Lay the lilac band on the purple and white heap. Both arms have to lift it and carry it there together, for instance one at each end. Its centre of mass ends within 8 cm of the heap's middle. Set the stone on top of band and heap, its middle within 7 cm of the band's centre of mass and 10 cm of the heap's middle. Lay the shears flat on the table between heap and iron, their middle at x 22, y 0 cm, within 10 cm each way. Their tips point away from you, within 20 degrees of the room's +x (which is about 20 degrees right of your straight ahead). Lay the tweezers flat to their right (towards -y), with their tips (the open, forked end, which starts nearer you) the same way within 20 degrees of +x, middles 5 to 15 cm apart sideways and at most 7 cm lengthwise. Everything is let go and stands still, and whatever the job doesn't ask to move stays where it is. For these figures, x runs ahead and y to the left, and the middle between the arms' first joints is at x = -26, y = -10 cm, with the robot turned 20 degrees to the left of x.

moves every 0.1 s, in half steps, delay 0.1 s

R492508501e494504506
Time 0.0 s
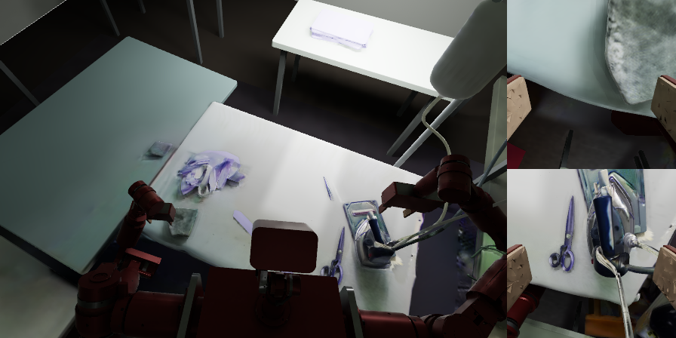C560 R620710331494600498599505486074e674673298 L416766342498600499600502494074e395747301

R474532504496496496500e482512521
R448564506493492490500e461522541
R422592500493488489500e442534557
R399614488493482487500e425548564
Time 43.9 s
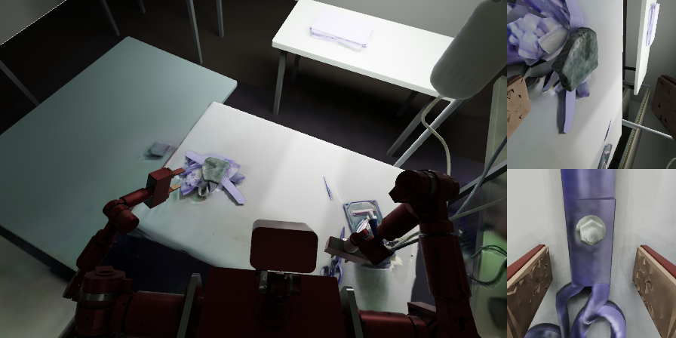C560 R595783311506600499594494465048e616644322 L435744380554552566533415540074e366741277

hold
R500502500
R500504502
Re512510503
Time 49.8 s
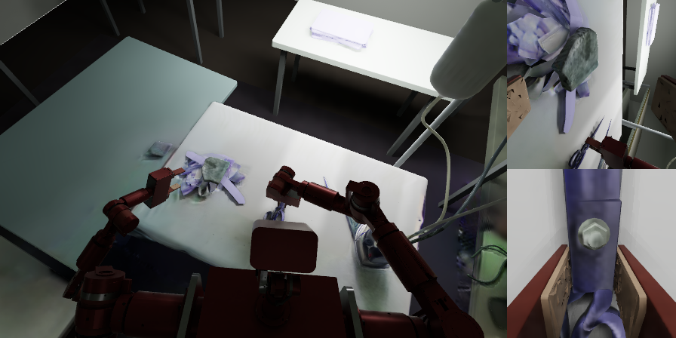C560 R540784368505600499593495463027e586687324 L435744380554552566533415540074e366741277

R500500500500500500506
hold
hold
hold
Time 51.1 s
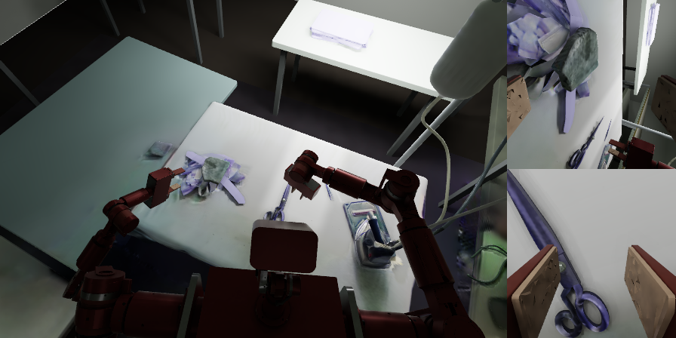C560 R556765374502600500570499429038e606675327 L435744380554552566533415540074e366741277

R554462520500536504500
R529478512500518502500
R506496502
hold
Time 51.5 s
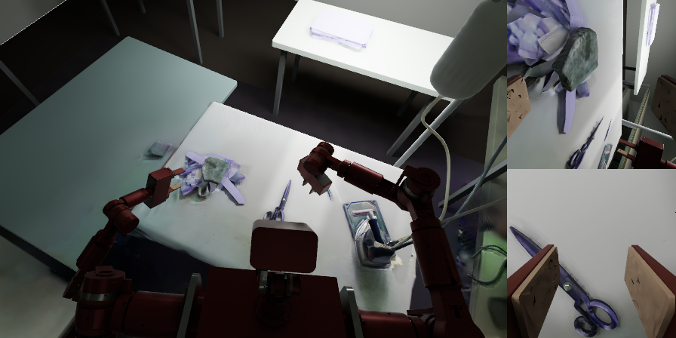C560 R565759377500600501555500416038e614671327 L435744380554552566533415540074e366741277

hold
hold
R500500500500504500500e500500500
R504504502500510500500e500500500
R508508501498516500500e502500500
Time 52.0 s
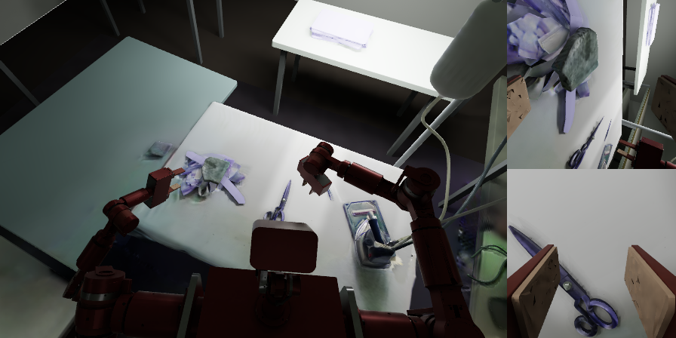C560 R565759377500600500553500416038e614671327 L435744380554552566533415540074e366741277

R512512503498526500500e502502500
R516514503498534500500e504502500
R520516502498540500500e504500500
R524520504498546498500e504500500
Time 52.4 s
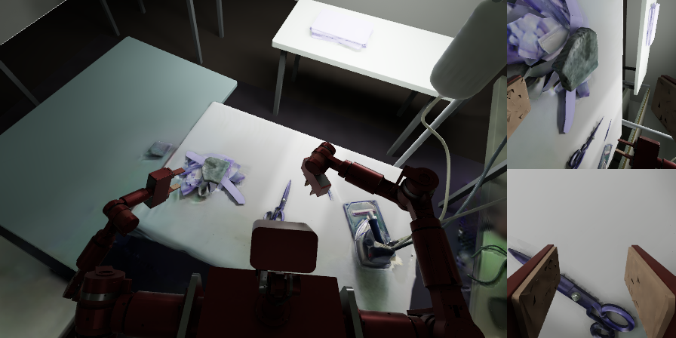C560 R568762377500600499534499406038e614671327 L435744380554552566533415540074e366741277

R527520506498550498500e502502500
R529520508498554500500e504502500
R531520510498558500500e504502500
R533520509498560498500e504502500
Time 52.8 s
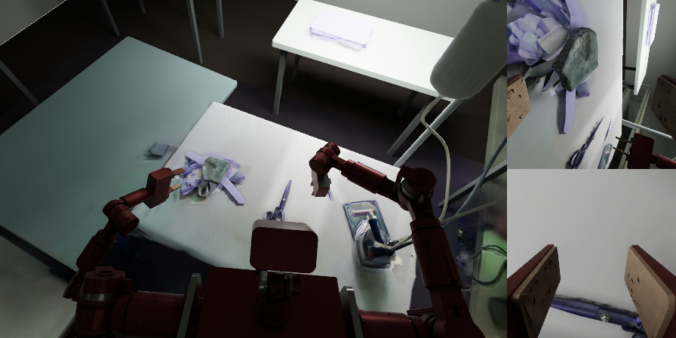C560 R574766379500600497494497400038e615671327 L435744380554552566533415540074e366741277

R533520509500562498500e504502500
R533520511500562498500e504502500
R535516513500562498500e502502500
R535514513500560498500e504502500
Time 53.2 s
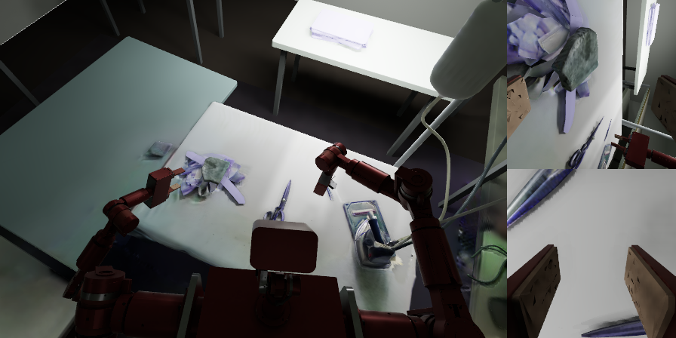C560 R581770381500600497448497415038e617671327 L435744380554552566533415540074e366741277

R533514515502558498500e504502500
R531512516502556498500e504500500
R529510514502552500500e504500500
R527508514502548500500e506500500
